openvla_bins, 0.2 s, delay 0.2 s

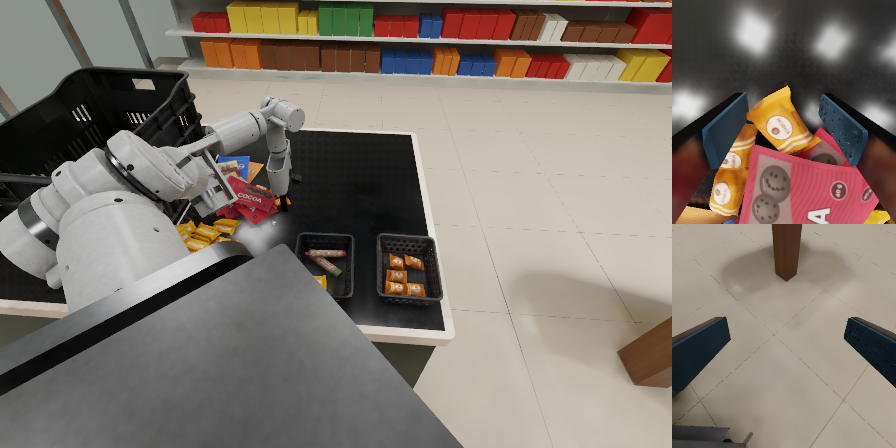R 658 585 513, 56 13 82, 64 55 -53, 94. L -162 -74 1037, 1 69 72, -1 72 -69, 57. Base. Head 52 46. Camera 711, 0 -69 -72

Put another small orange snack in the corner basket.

128 128 128 128 128 128 255 130 129 127 128 119 118 127 128 128 128 128 128
